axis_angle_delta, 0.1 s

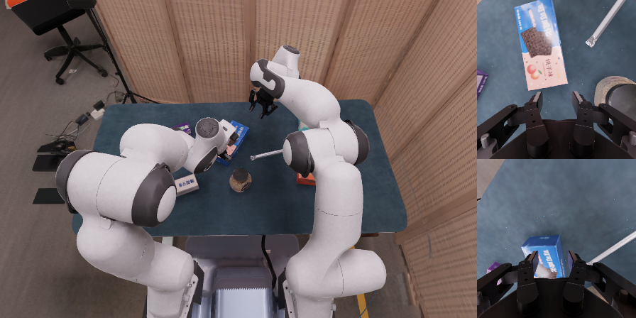R 694 -40 145, -13 33 -93, -57 -79 -20, 45. L 471 107 139, 31 -3 -95, -58 -80 -16, 45. Camera -124 -10 1124, 50 4 -86, 6 -100 -1

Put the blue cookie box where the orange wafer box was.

right position: 1.5 2.6 -0.9; rotation: -0.15 -0.19 0.97 3.8; gripper: 4.5
left position: 0.2 1.5 -1.1; rotation: 0.25 -0.10 0.96 4.2; gripper: 4.5
